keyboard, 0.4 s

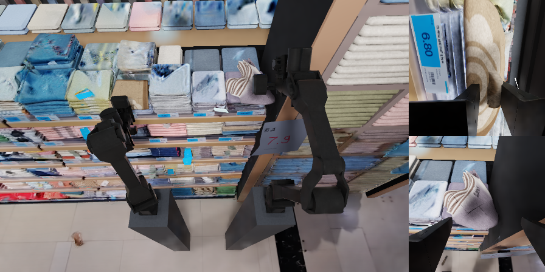R 241 587 549, -2 65 76, 100 -2 4, 86. L -324 785 596, -5 28 96, -2 -96 28, 16. Camera 872, 0 87 50, 100 0 0

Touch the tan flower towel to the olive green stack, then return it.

L> r42 w9 k2 x6
